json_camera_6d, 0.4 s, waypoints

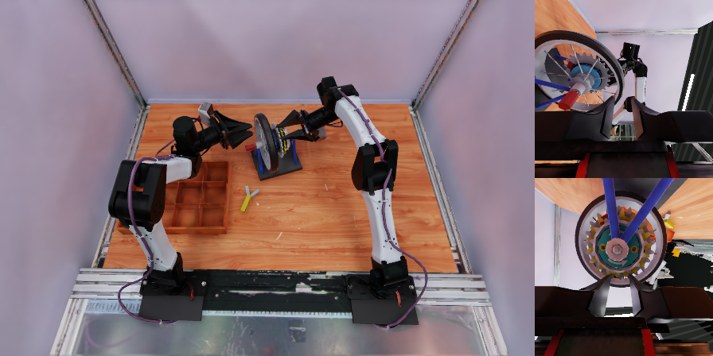R 51 -148 968, -83 38 42, 29 92 -25, 39. L -62 -150 919, 85 -46 25, -2 -50 -87, 36. Camera 936, -2 -51 -86
{"right": {"position": [0.051, -0.148, 0.968], "rotation": [0.482, 0.084, 0.872, 0.293, 0.923, -0.250], "gripper": 0.039}, "left": {"position": [-0.062, -0.150, 0.919], "rotation": [-0.525, -0.732, 0.435, -0.021, -0.500, -0.866], "gripper": 0.036}}

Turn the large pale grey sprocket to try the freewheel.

{"right": {"position": [0.048, -0.146, 0.971], "rotation": [0.475, 0.086, 0.876, 0.298, 0.921, -0.252], "gripper": 0.000}, "left": {"position": [-0.049, -0.156, 0.926], "rotation": [-0.528, -0.724, 0.444, -0.019, -0.512, -0.859], "gripper": 0.036}}
